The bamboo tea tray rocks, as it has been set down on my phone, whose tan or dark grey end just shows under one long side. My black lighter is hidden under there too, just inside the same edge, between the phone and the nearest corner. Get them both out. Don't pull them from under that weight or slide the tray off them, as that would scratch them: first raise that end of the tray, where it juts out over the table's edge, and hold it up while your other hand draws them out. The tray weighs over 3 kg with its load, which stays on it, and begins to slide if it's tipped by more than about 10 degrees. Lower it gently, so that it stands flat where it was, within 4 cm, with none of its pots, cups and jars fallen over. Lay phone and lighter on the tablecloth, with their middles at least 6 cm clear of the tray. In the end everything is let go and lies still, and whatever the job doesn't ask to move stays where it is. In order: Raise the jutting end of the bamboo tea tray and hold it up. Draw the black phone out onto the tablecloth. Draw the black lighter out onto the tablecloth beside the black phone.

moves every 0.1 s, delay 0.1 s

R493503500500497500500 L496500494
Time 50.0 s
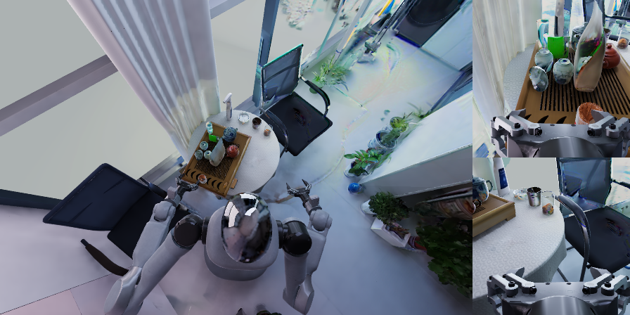C570 R595786315484559579598500521101e573754173 L439786323530557576593499464101e403714180

R486505500501495501500 L492500487
R475510499501491502500e521483491 L484501478
R468513498501489502500e529479490 L479501472
R469515497500489501500 L479502473
R468514498501489502500 L483508479502499500493
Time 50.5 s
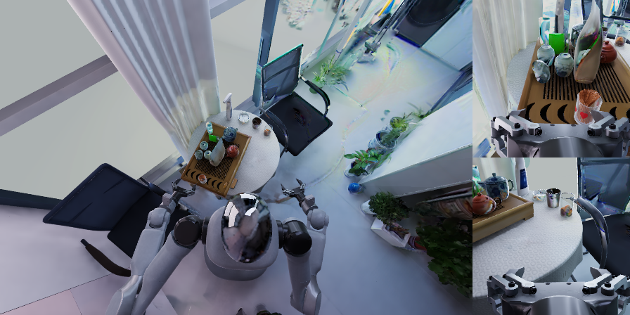C570 R583790315471556578594500535101e581749171 L432786313531557576593498463101e410707173

R466514499501488502500e522493503 L486513484505500499493
R466514499501487502500e525494505 L486517483505500498495
R465514498501487502500 L489523490507500497485
R465514498502487502500 L492528496510500496486
R465513499502488503500 L494531498510499495490
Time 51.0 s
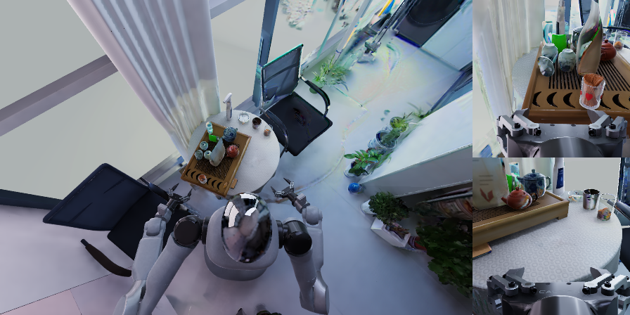C570 R566796315452552571583501555101e591748174 L428793308535544583592500462084e415711171

R466514499501488502500 L494533498510499495483
R465514499501487502500 L495533499511500496485
R466513500502487502500 L494534498510500496489
R466513500502488502500 L494534498510500496483
R465513499502487502500 L494534499511500496485
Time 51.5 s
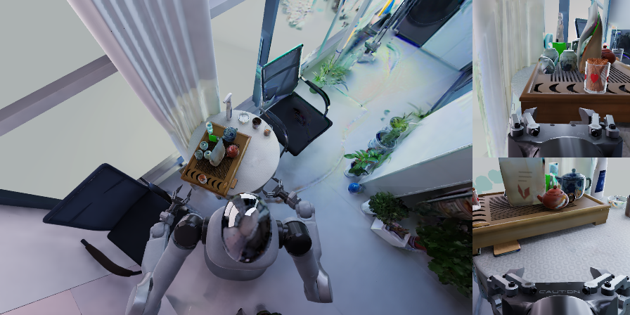C570 R549802315436548560569502572101e597753182 L426807309538522590592500461063e418731176

R465513499502487502500 L494535499510499495490e523552517
R466514500502488502500 L496533501508499496487e528551518
R465513500501487502500 L496530504508499497489
R466513500501487502500 L497527506508500497492
R467513500502489502500 L501523511504500498500e522535522
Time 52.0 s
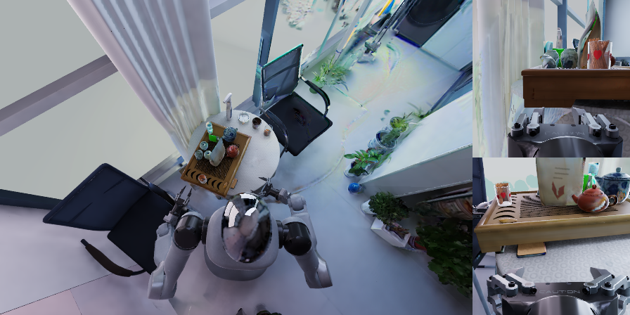C570 R531808314423544545551501586101e601760192 L426820312540502592592501460043e426751184

R466515499502489501500 L505517517501499499500e528531517
R468513499501490501500 L503513518
R500500500500500500500 L500500500500500500500
R500500500500500500500 L500500500500500500500
R497502499 L498502501
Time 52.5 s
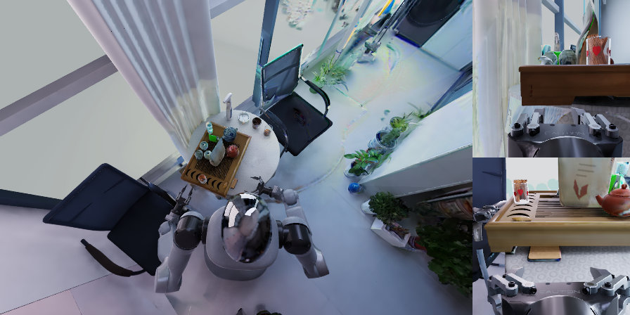C570 R523812314418543539543500590101e601765200 L427820314541500591591503459043e429757188

R493501500 L497499497
L498500497
hold
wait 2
R497501500 L501498499499497500500
R493503500 L502496499498495499500
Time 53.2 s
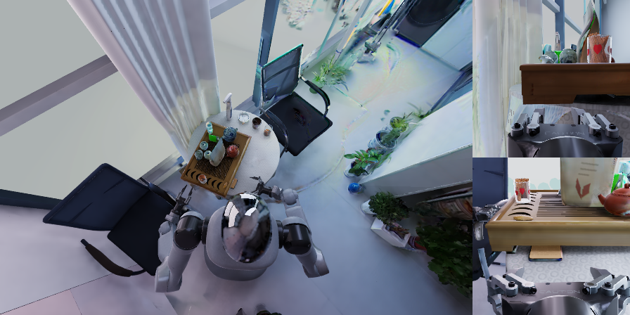C570 R521813314418543537541500591101e601766201 L426820313539500592592503461043e432757186

R486506499500499501500 L507495496497490499490e538497482
R481508498 L508494495496486499490e549495477
R478510499500499501500 L511495493497484499484
R477509499500498501500 L510496494498483501489
R484507499 L512503494498483500486
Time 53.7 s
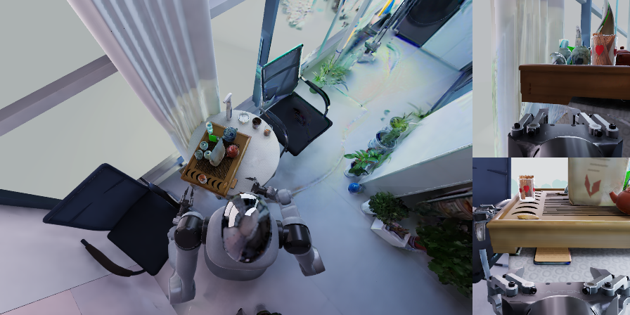C570 R513816314416542536540501592101e598768202 L429820310518506598598501482028e447754179

R490504500 L512507495499483500491e530492492
R496503500 L512510499500484500489e506494495
R498501500 L514512501500486499493
L509510513500492499495
L504507521500496499500e487512510
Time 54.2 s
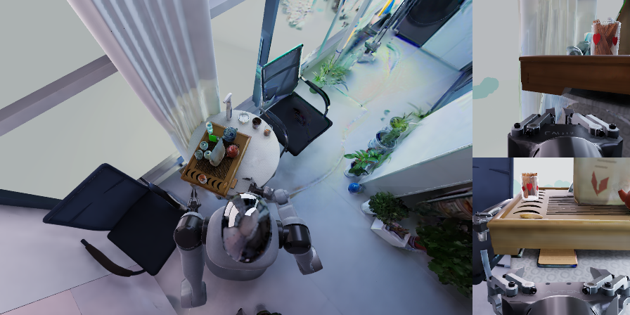C570 R509818313416541535539501592101e596770203 L434824310490507599600501510013e460753176

L499502516e476507506
L502503512
L500502513
L499500514e476505507
L499500511e469502505
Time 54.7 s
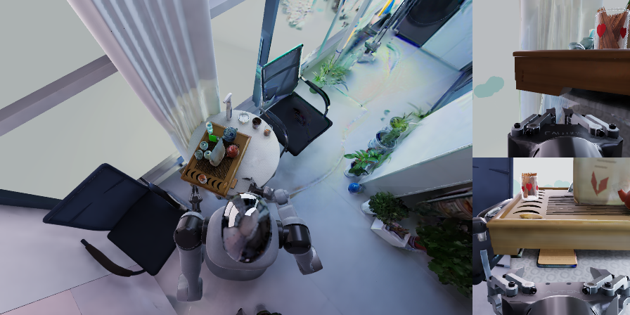C570 R509818313416541535539501592101e596770203 L433826318487507599599500513012e454756180

L502500509
L502500506
L500501505e481500504
L499501505e476500506
L502500506
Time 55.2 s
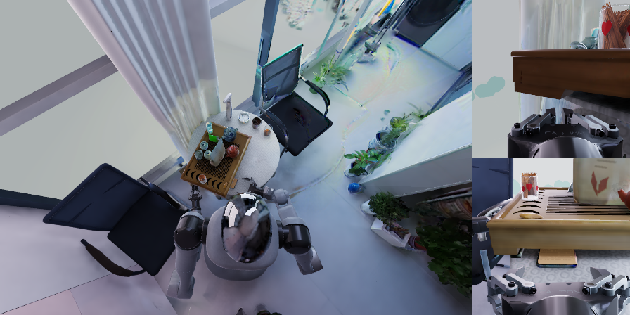C570 R509818313416541535539501592101e596770203 L432825321487507599599501513012e444757182

L502501505
L500501504
L500501502e489500503
Le489499502
hold
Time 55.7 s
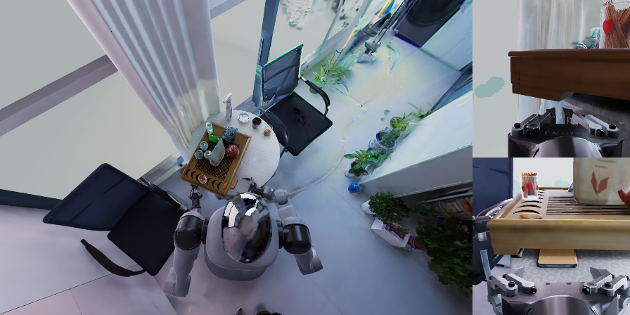C570 R509818313416541535539501592101e596770203 L433825323488507599599501512012e439758184

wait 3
L499499499
L499498499
L500496499
L500494499
L499492499e488494498
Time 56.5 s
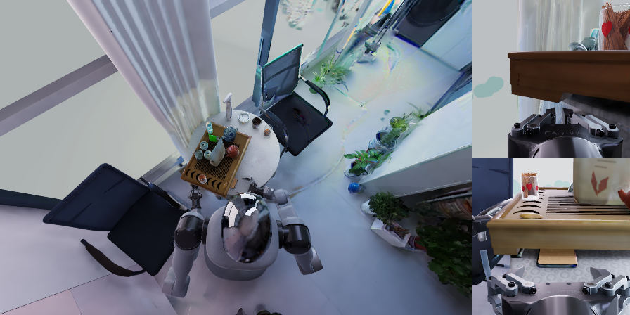C570 R509818313416541535539501592101e596770203 L433824323488507599599500512012e438756183

L498490500e486493498
L501488501
L502486501
L502480503
L502475505503501500500
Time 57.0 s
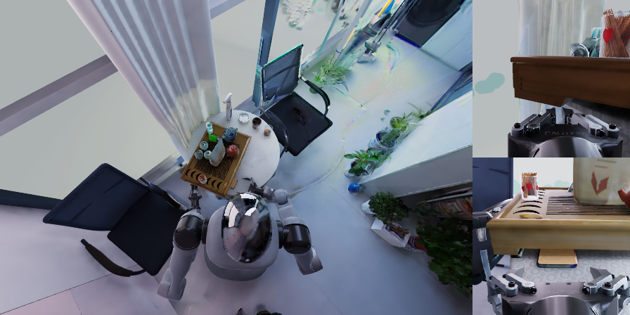C570 R509818313416541535539501592101e596770203 L432823321487511599599501513012e435754182

L501470507504500500500
L500468509505500500500
L500469509505500500500e492494498
L500470509504500501500
L501474508504501500500
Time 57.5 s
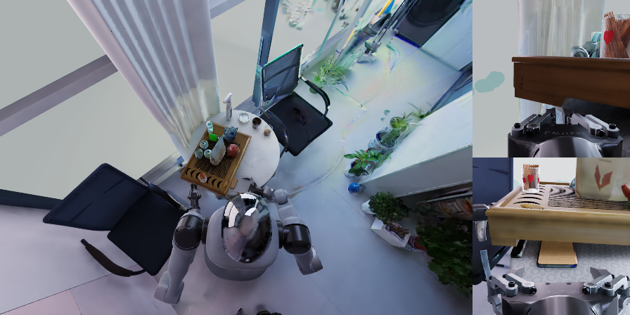C570 R509818313416541535539501592101e596770203 L432817322487512598599501513011e433750180

L502477507505501500500
L501481507505501500500
L501482507504500500500
L501483506504500500500
L501483506504500500500
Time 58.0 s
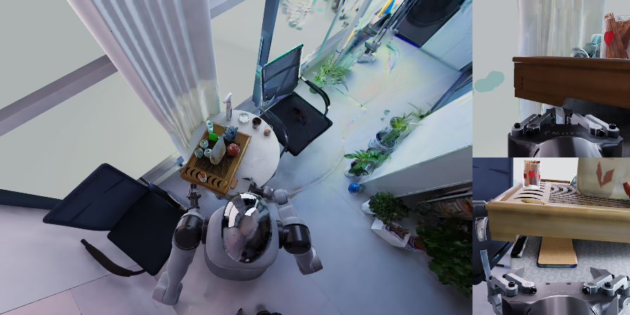C570 R509818313416541535539501592101e596770203 L433815322487511599599501513011e432749179

L501483507505501501500
L501487506504501501500
L502493504
L502495502
L502496502
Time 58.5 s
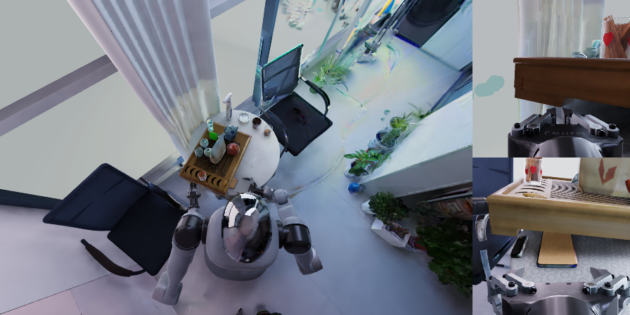C570 R509818313416541535539501592101e596770203 L432812323487508599599501512011e432749179

L501497501
hold
hold
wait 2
R494502503
R487504505
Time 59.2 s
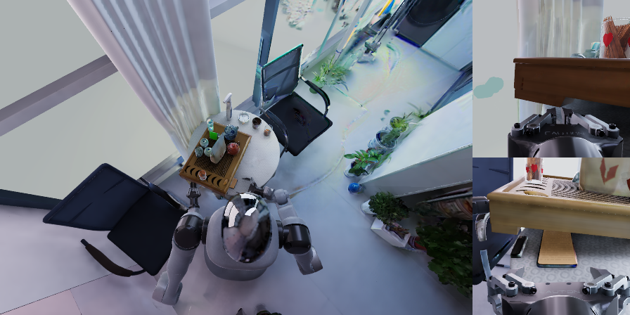C570 R509818314416541535539500592101e595771204 L433811323488507599599501512011e432749179

R481505507500500500495
R481506507500501500495
R483505507
R490504504
R492503504
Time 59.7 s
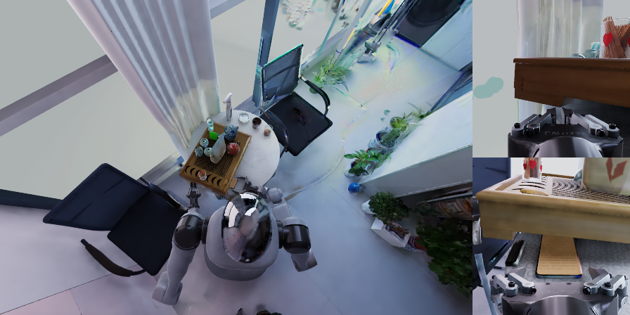C570 R501820316416541536540500592097e591773206 L433811323488507599599501512011e432749179

R492503504
R492502504
R494502504e504502508
R495503503e505501508
R496503502
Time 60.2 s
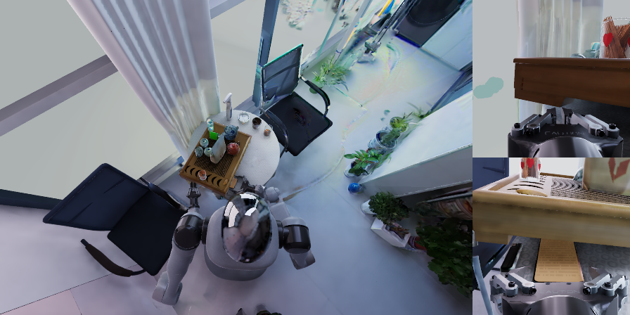C570 R497821318416541536540500592097e590775209 L433811323488507599599501512011e431749179

R496502502
R495501503
R496501502
R498501501500500500460
R500501501500500500460e505500504
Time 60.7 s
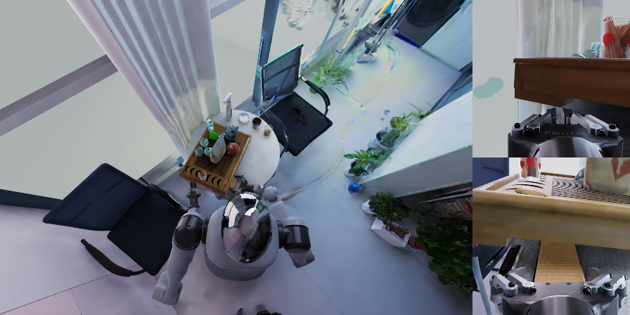C570 R495822319416541536540500592087e590776210 L433811323488507599599501512011e431749179

R500501501500500500460e505500504
R501501500500499500460
R501501500500500500460
R501501501500500500460
hold
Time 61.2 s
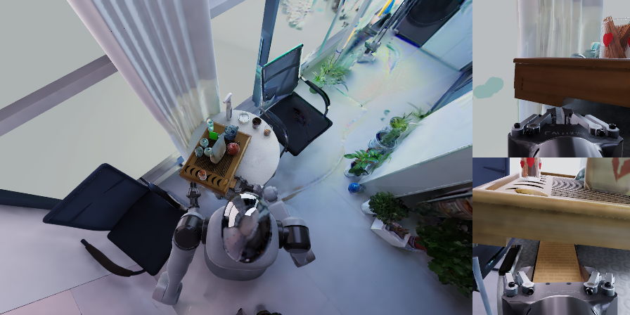C570 R495822319416541536539500592074e591775211 L433811323488507599599501512011e431749179

hold
hold
hold
R506499498
R512497496
R524495493
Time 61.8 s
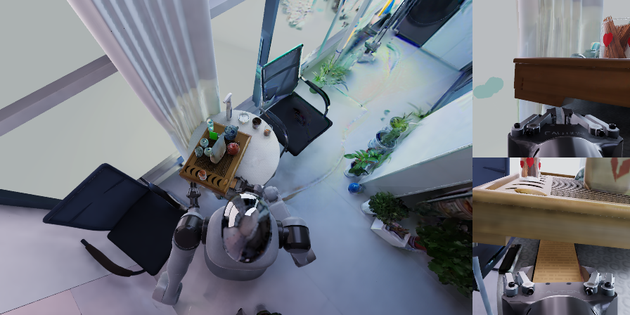C570 R497822319416541536539500592074e593774210 L433811323488507599599501512011e431749179

R532494492
R531493493
R530493500
R532494504
R535496508
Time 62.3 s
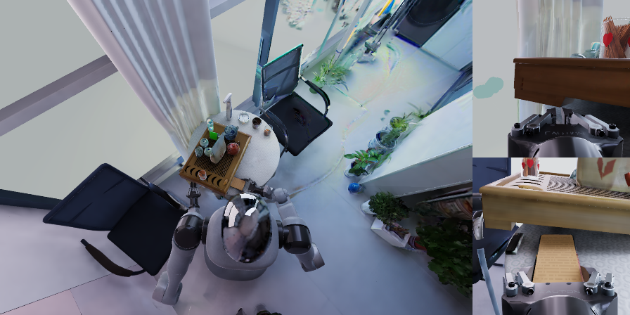C570 R513820316416541535539501592074e600769207 L433811323488507599599501512011e431749179

R533498511
R532498515
R531498518
R521497514
R516498510
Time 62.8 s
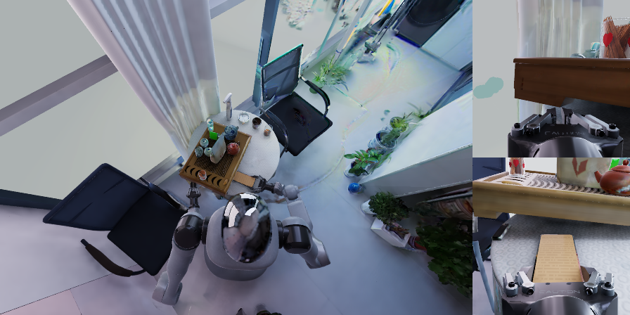C570 R528821322417542536540501592074e606767210 L433811323488507599599501512011e431749179

R515498508
R517499509
R513498508
R509498506
R507498505
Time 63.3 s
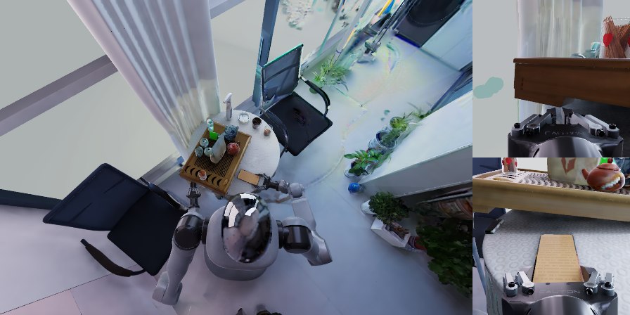C570 R535821324416542536539501592074e609767213 L433811323488507599599501512011e431749179

R505497505
R505498504
R505498503
R505499502
R505500503
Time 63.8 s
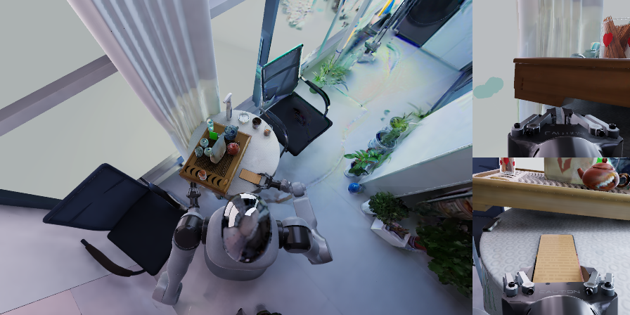C570 R538822326416541536539501592074e609767214 L433811323488507599599501512011e431749179

R504500502
R503500502500500500523
R501500501500500499523
R501499500500500499520
R499498500501500500507
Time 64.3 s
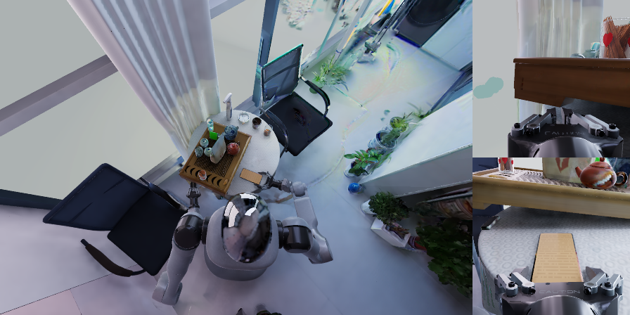C570 R539822326416542536539500592095e610767215 L433811323488507599599501512011e431749179

hold
hold
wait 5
R500495500
R500490500
R491486494500499500495
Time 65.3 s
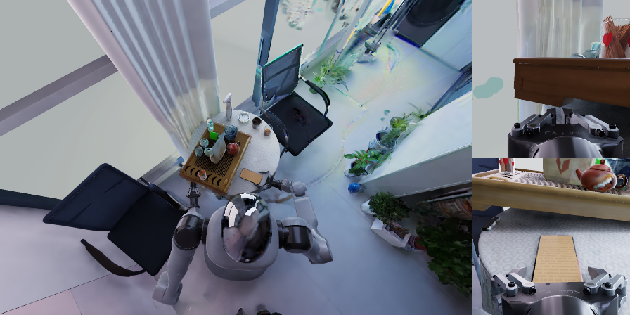C570 R539821326416541536539500592095e610767214 L433811323488507599599501512011e431749179

R482485488500498500495
R473490481500497500486
R469496478499496501489
R468499477499496501492
R469499479500496500487
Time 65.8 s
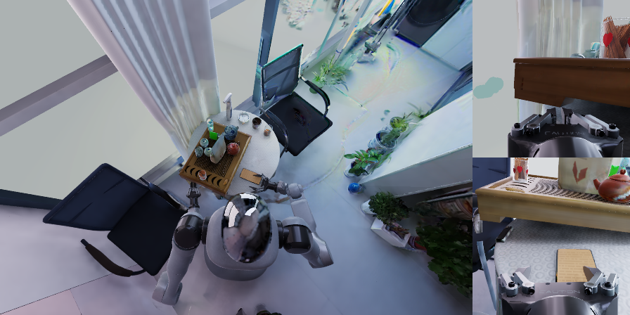C570 R529816320415541533536500593082e609766210 L433811323488507599599501512011e431749179

R467498477500496500489
R467498477499496501492
R468499477499496501488
R468500478500497500489
R469499478500497500492
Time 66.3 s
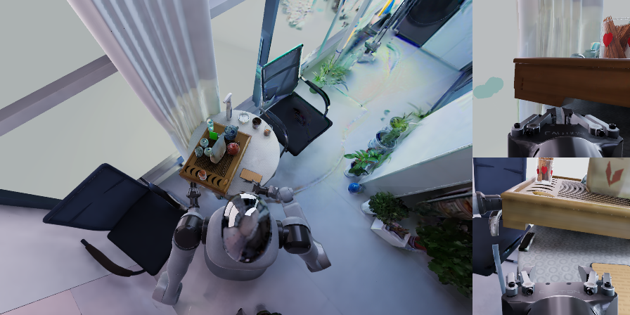C570 R512816309414542528530499595062e605767206 L433811323488507599599501512011e431749179

R480498485
R484500489499498501491
R484503489500499500491
R482502487500499501494e489503493
R485501488
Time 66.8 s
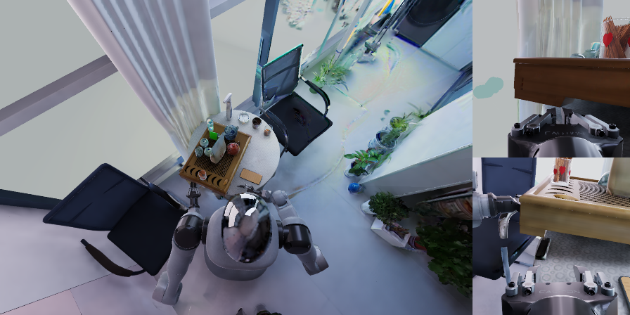C570 R503817303413541526528499596052e602767203 L433811323488507599599501512011e431749179

R488501491
R490501493
R492501494
R493501494
R494501495
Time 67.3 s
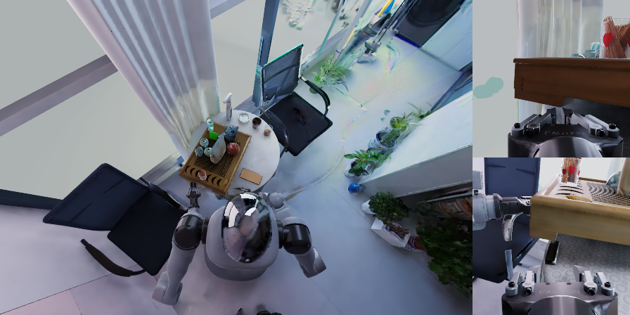C570 R499817300412541525528500596052e599767201 L433811323488507599599501512011e431749179

R494501495
R494501495
R494501495
R495501497
R497500498
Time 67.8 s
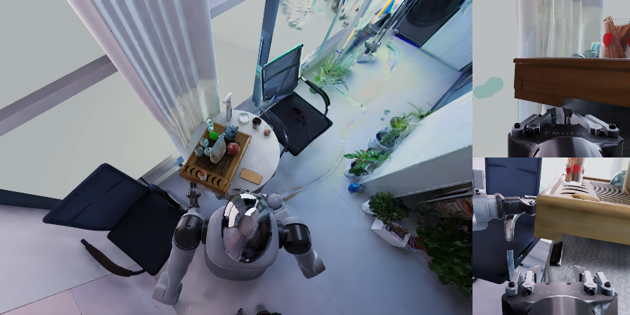C570 R497818299412541525528500596052e598768201 L433811323488507599599501512011e431749179

hold
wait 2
R494502501499499500493
R489504503500498500493
R484505505500499500493
R483506504
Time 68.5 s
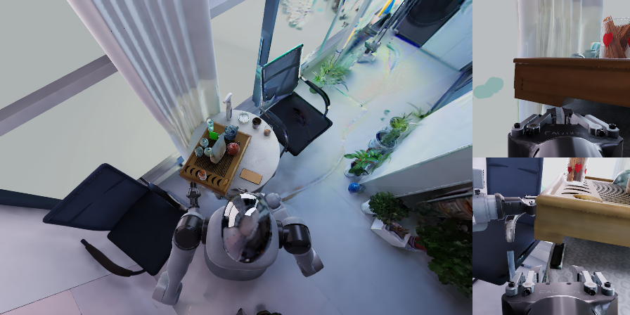C570 R493819300412541524526500596045e596770202 L433811323488507599599501512011e431749179

R484505504
R491504503
R493503502
R493503502
R492502502
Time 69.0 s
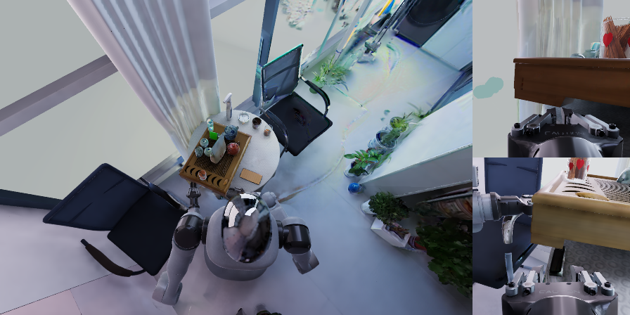C570 R487820301412541524526500596044e592772205 L433811323488507599599501512011e431749179

R493502502
R494502501
R495502501
R496502501
R495502501
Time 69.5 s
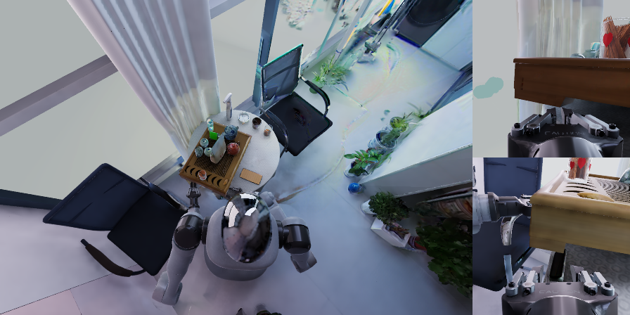C570 R485821302412541524526500596044e591773206 L433811323488507599599501512011e431749179

R496501501
R498501501500499500460e504501506
R500501501500499500460e505500505
R501501500500500500469
R500500499500500500481
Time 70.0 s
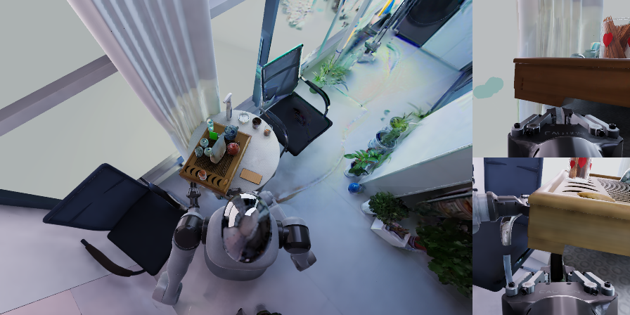C570 R484821302412541524526500597020e591774207 L433811323488507599599501512011e431749179

R500500499500500500481
R500500500500500500481
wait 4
R505498499
R510496498
R523495497
R533495497
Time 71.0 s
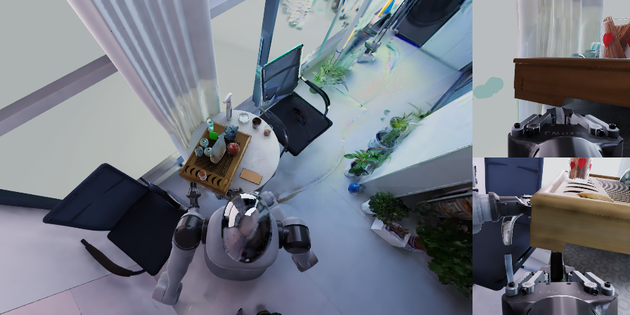C570 R488820301412541523526500597021e594772206 L433811323488507599599501512011e431749179

R528498499
R527498503
R532497505
R534500507
R532502512
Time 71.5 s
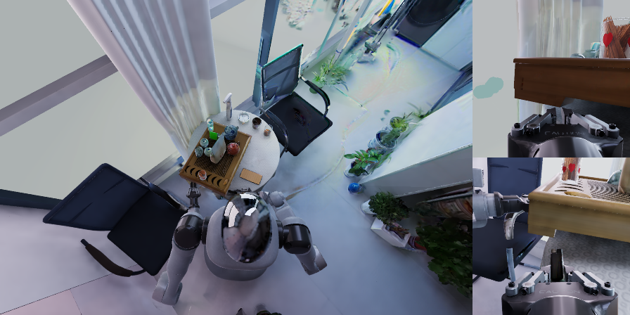C570 R503818302412541523526500597021e602768205 L433811323488507599599501512011e431749179

R530502515
R529502518
R519501512
R516502510
R515503509
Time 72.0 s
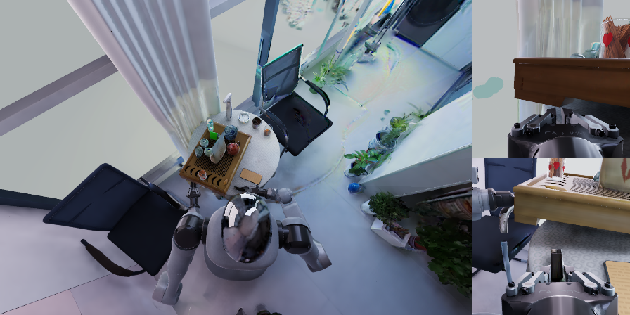C570 R513819306412541523526500597021e606766207 L433811323488507599599501512011e431749179

R515504509
R512503507
R510502506
R509501506
R507501505
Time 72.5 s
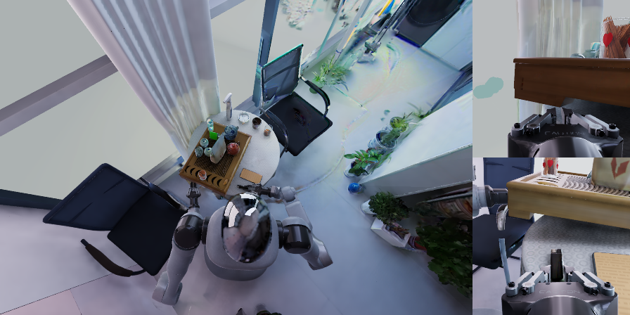C570 R519820309412541523526500597021e608766209 L433811323488507599599501512010e431749179

R506501504
R506502503
R507502503
R506502503
R504501503500500500523
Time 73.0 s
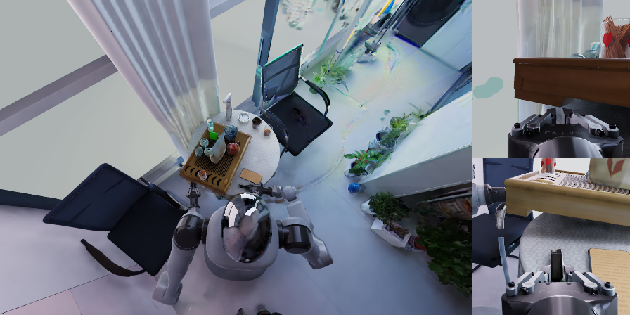C570 R521821310412541523526500597021e609766210 L433811323488507599599501512010e431749179

R502500502500500500523
R502500502500500500519
R502500501500500500506
R502500502
hold
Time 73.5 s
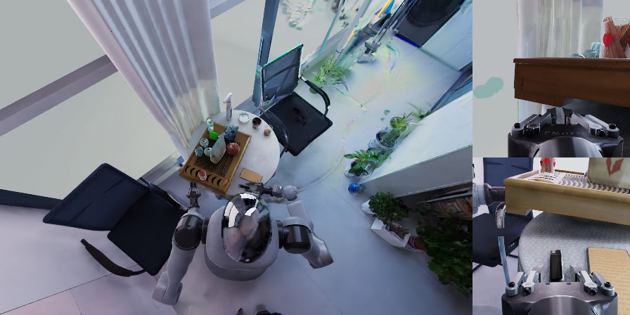C570 R522821310412541523525500597042e609766210 L433811323488507599599501512010e431749179

hold
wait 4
R501497499 L500502500
R501494499 L500504500
R504488499 L500509500
R506482499 L500513499
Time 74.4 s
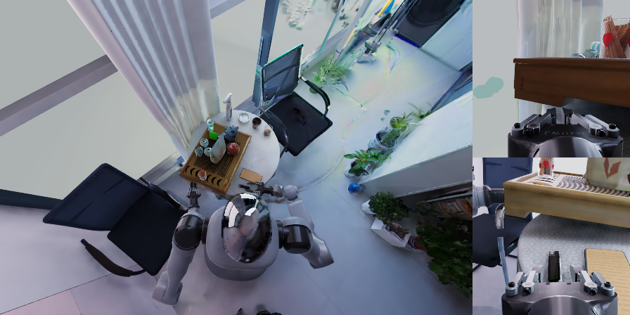C570 R523819311412541523526500597042e610765210 L433812323488507599599501512010e432750180

R510476500 L500515499
R512472501 L501516499
R513472503 L501516499
R513473504 L501516499
R510480502 L500515499
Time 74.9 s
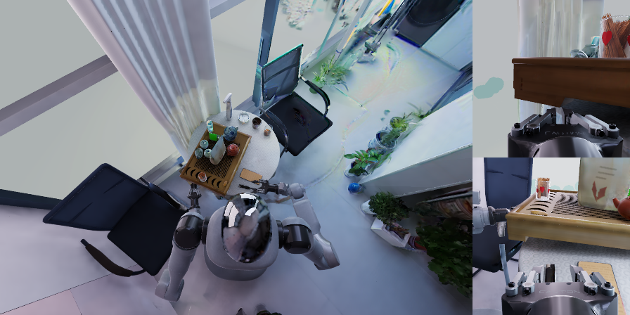C570 R528807312412541523526501597042e614761209 L432818323488507599599501512010e433753182

R507487501 L500514499
R502495499 L501512499
L501510499
L501508499
L500507499
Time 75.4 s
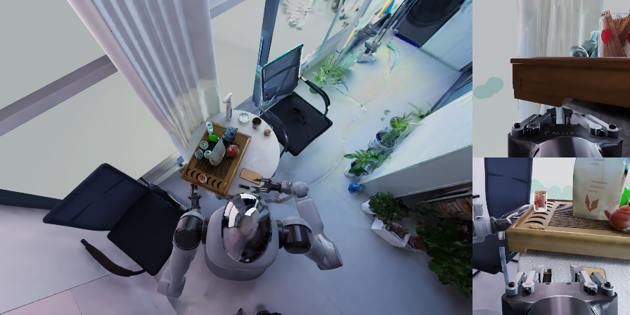C570 R531802312412541523526500597042e616760209 L432823323488507599599501512010e434755184

L501508499
L501509498
L503508492
L505508485
L508508473
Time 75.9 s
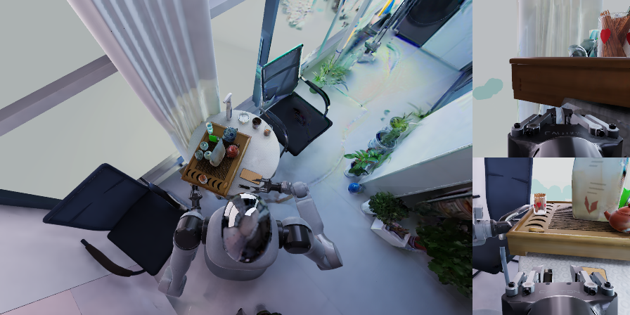C570 R531802312412541523526500597042e616759209 L433825322488506599599501511011e435756184

L509508464
L505508474
L504506477496498499500e523489485
L503502474497499500500e545487481
L504503476497499500500
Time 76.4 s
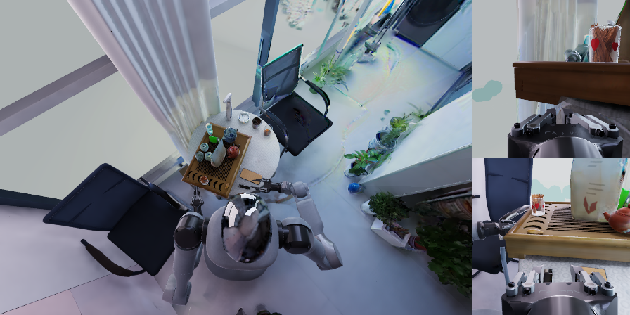C570 R531802312412541523526500597042e616759209 L438823311489505599599500511011e443752178

L497500482497497500500e516488490
L499499485497499499500
L502500486497500499500
L501502488497499499500
L500504489497499499500e491490494
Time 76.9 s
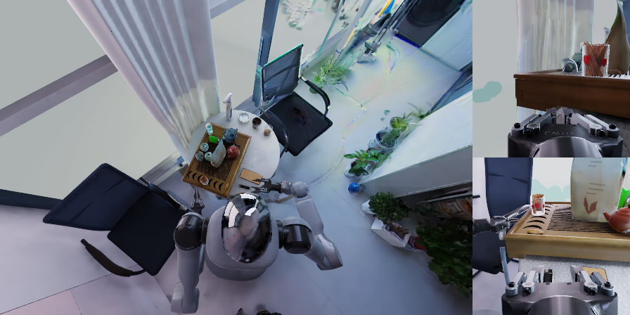C570 R531802312412541523526500597042e616759209 L439817305489504599599501511011e452746172

L500506490497499499500e489492496
L500508491496499500500e488493497
L500508491496499500500e487493497
L501508491497500499500
L501509490497499499500
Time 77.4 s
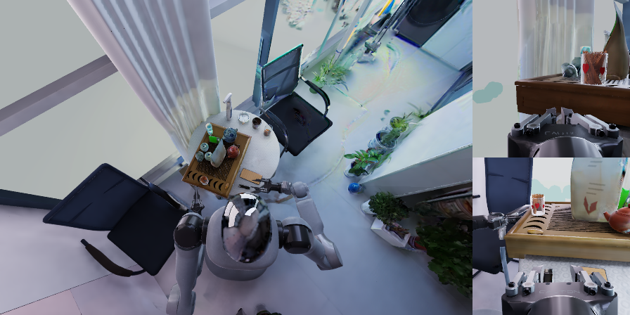C570 R531802312412541523526500597042e616759209 L440814304489504599599501511011e449743170

L497509490496498499500e488493497
L498510491496499499500e481494499
L501511493497501500500
L500513493497500499500
L496514492496498499500e492498500
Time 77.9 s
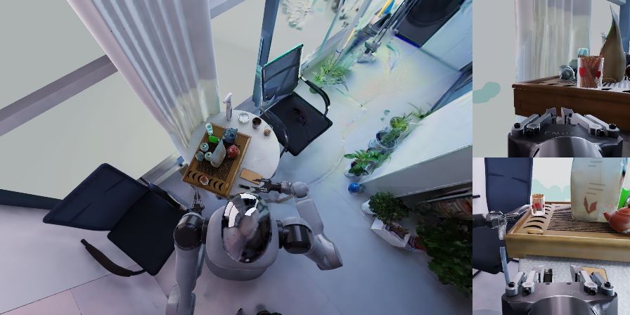C570 R531802312412541523526500597042e616759209 L440812304489504599599500511011e449742169

L497514492496498500500e486497500
L501513492496500500500
L499511494
L497507497
L499505498
